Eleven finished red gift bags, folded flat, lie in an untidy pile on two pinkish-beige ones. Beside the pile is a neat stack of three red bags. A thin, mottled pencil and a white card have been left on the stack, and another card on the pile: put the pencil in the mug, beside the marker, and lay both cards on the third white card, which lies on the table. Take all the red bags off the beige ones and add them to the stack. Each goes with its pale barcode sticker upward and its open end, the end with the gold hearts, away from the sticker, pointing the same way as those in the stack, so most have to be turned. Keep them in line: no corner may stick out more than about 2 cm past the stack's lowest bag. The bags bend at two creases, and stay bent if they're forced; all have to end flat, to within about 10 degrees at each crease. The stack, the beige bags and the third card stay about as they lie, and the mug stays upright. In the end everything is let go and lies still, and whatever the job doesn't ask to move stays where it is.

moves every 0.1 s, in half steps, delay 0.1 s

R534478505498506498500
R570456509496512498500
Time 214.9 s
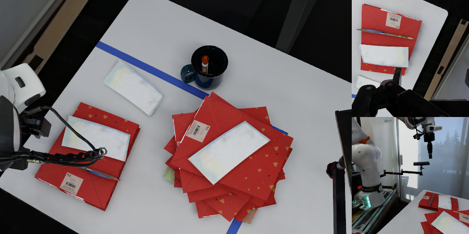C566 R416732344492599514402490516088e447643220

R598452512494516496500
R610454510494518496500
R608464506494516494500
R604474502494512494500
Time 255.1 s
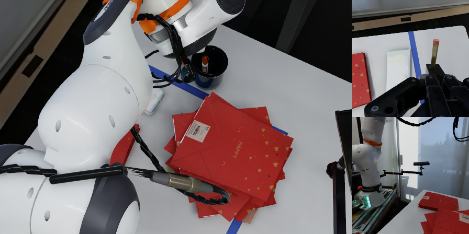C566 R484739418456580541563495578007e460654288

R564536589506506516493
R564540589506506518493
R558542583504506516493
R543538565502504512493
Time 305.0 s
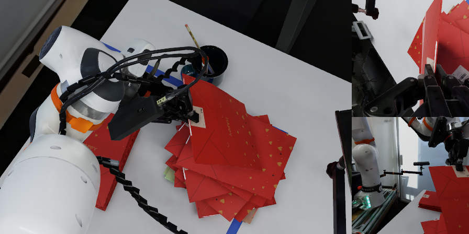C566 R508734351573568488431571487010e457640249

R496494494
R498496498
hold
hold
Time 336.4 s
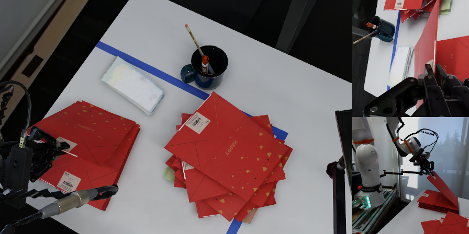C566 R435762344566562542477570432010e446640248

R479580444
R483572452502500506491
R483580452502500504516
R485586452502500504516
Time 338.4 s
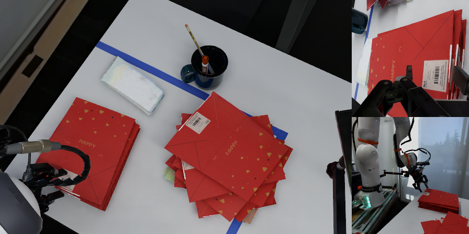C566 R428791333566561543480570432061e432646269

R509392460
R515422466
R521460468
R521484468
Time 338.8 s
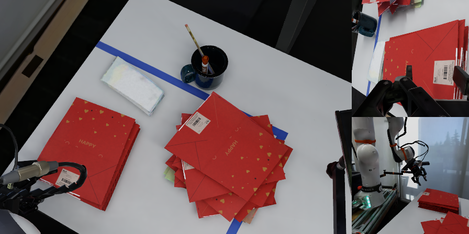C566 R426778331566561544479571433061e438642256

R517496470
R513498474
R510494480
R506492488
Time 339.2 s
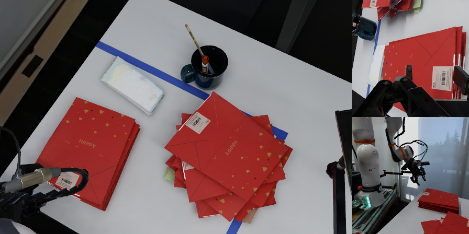C566 R428777328566561543478571433061e439641253

R502494494
hold
hold
R498504502
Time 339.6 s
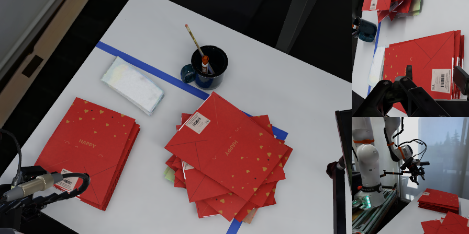C566 R429776327566561543478571433061e441640251

R498506502
R496506502
R496506502
R496506502
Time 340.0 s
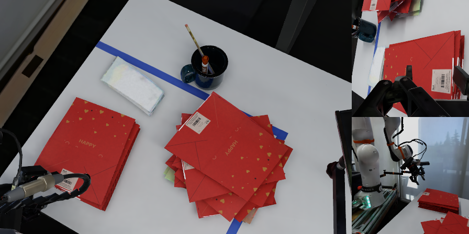C566 R429776327566562543477571433061e441640251

R498504502
R498504502
R500504502
R522494518502510502500
R547486535504520504500
R561478547506528506500
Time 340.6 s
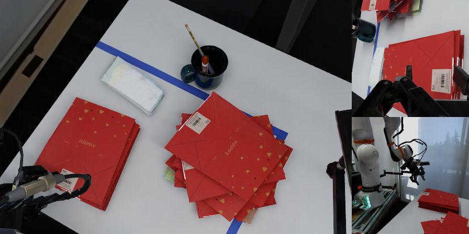C566 R430776328567562541475570434061e441640251

R575476551508532508500
R583476546510534508500
R585478540510532508500
R589480534510532508500
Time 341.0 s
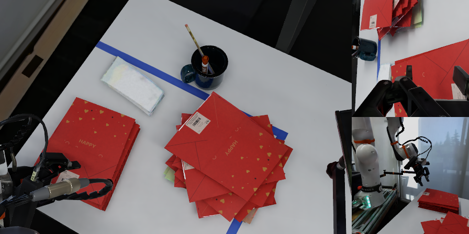C566 R441774333571563532463571440061e443640253

R591480530512534508500
R589482528512532508500
R591484528514534508500
R593486526514534506500
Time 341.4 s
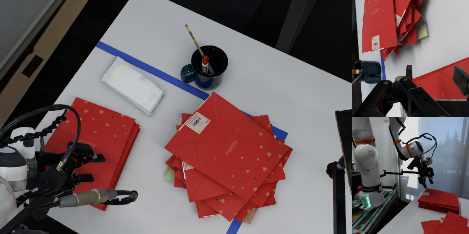C566 R454773337573565521451571449061e446640254

R593486524516534506500
R595488524516534506500
R595490524516534506500
R594492522516534506500
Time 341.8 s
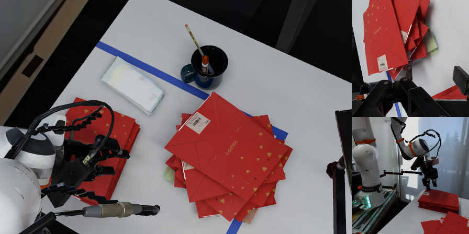C566 R468771340573568511440570461061e449640254

R596494522514534504500
R596496522514536504500
R594500522514534504500
R594504520512536504500
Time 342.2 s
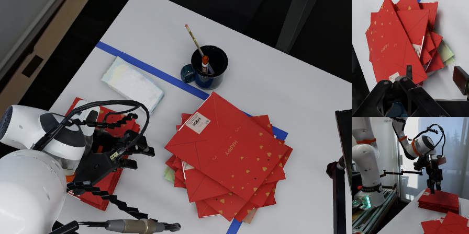C566 R482770342571570502432569475061e451640255

R596508518512538504500
R594510516512538504500
R594512516510538504500
R596512514510540506500
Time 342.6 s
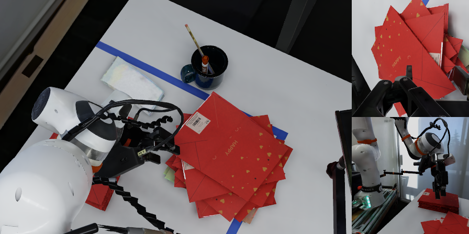C566 R496769343569573494427568490061e454641259

R592512514510538506500
R594512514510538504500
R596514512508538504500
R594514510508536504500
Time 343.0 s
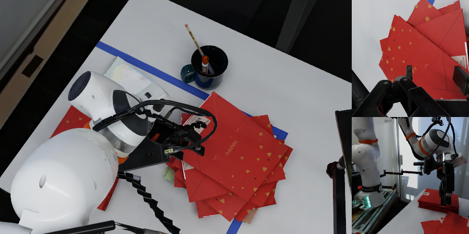C566 R512770344563576485424565509061e457642264

R596516510508536506500
R598516508506536506500
R596516506506536506500
R598518504504536506500
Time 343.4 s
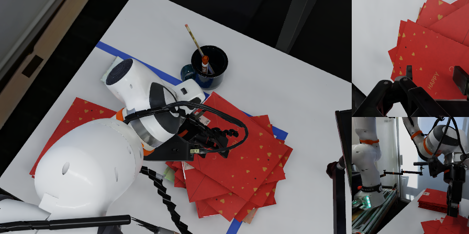C566 R524770344558579478425562524061e459644269

R598520502504534506500
R596522500504534506500
R596526492504534506500
R596530484504534506500
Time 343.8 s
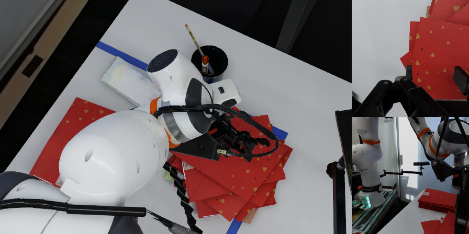C566 R538771343550582472428557540061e463647274

R592532480504532506500
R587534468502522504500
R581536460500514502500
R571536455498506500500
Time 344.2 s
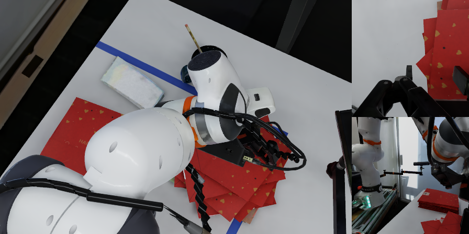C566 R551774338543584468433554551061e468650279

R547530467
R539530471
R532532475
R532532475
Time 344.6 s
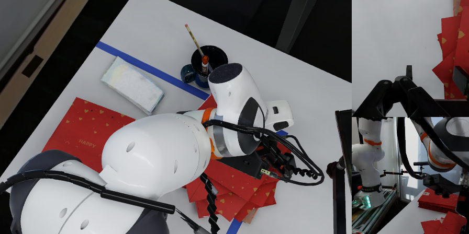C566 R560777333542585467434553553061e471651280

R530532475
R526526479
R520526484
R516526488
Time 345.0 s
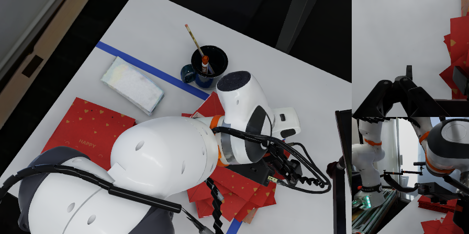C566 R563780330542585467434553554061e472652281

R514528488
R514528488
R514530488
R514526488
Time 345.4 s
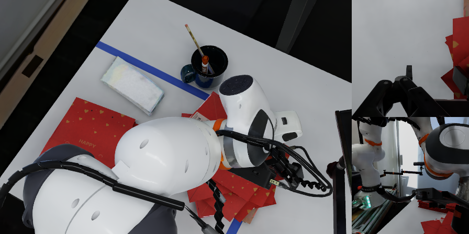C566 R564782330542585467434553554061e473653283

R512520490
R510516492
R508512494
R508510494
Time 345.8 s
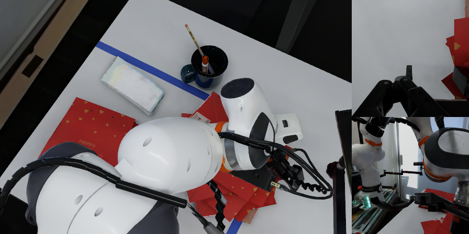C566 R564784329542585467434553553061e474654284

R506510496
R504508498
R502504502
hold
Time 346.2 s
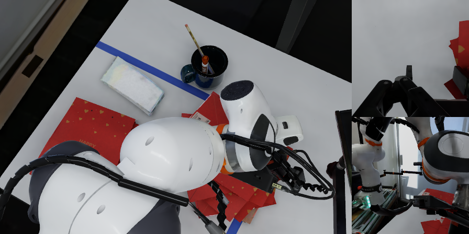C566 R565785328542584466434554551061e474655284

R500500504
hold
hold
hold
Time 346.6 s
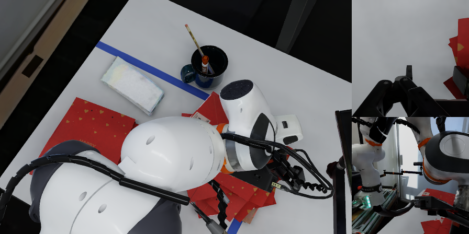C566 R566785328543584466434554552061e475655284

hold
R486496508
R472492521
R455492533
R443490541
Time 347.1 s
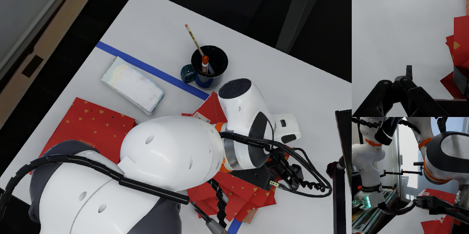C566 R564786330543584467434554552061e474655285

R433490543
R429488543
R435468535
R443448527498504504500
